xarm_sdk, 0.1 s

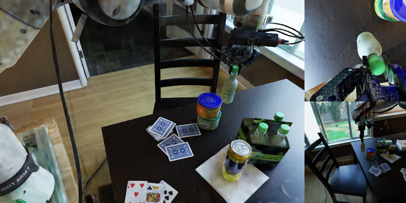R 764 1 194, -2 1 -100, -73 68 2, 25. Camera 172 -406 623, 37 66 -66, 85 -52 -4
arm.set_servo_cartesian([763.8, 1.0, 194.1, 178.8, -0.7, -132.8])
arm.set_gripper_position(246)

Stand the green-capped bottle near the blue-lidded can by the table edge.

arm.set_servo_cartesian([786.5, 9.0, 173.0, 180.1, 0.2, -132.8])
arm.set_gripper_position(2)
